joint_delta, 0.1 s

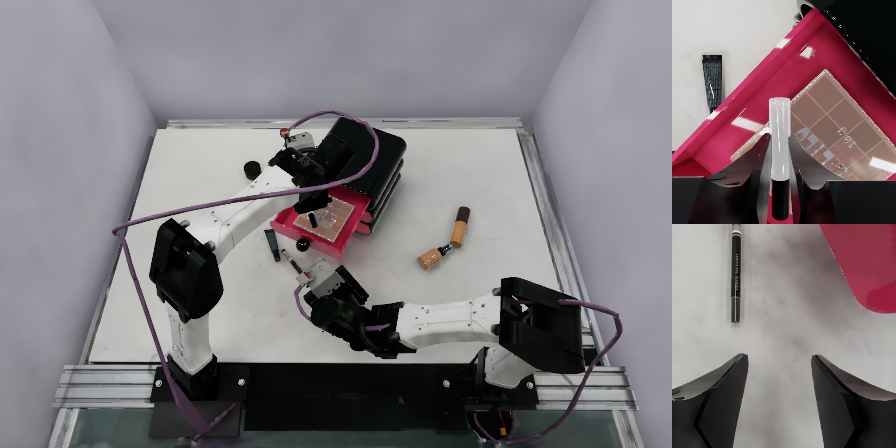R joints 78 90 43 5 44 11, 187 21 96, 80 38 -47, 55 -78 31, 46. L joints -41 110 100 -61 -30 -53, 362 82 171, 55 20 -81, 33 -94 -1, 14. Camera -163 1 959, 51 2 -86, 1 -100 -2

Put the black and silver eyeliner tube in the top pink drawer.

R500500504494495500501 L496494485506502504486
